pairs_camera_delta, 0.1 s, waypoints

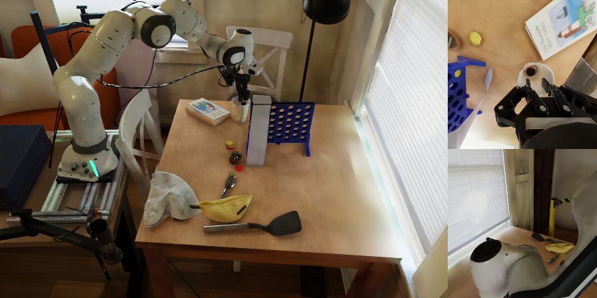R 87 -230 1649, 2 76 66, -29 -62 73, 37. Camera 1009, 0 -76 -65

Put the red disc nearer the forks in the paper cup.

position x=-18 y=-25 z=-46 rotation rx=-0.4 ry=-0.6 rz=+0.6 grip=+1
